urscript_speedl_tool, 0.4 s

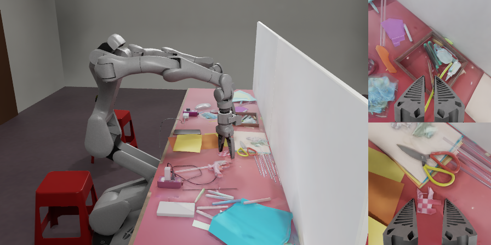R 227 796 1703, 8 100 4, 51 0 -86, 93. L 323 758 2226, 37 93 10, 56 -14 -82, 29. Camera 810, 0 34 94, 100 0 0

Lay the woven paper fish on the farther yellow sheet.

speedl(in_tool([0.001, 0.001, -0.002, 0.02, -0.02, 0.00]), a=5) # right
rq_move(114) # right
speedl(in_tool([0.000, 0.000, 0.000, 0.00, 0.00, 0.00]), a=5) # left
rq_move(193) # left
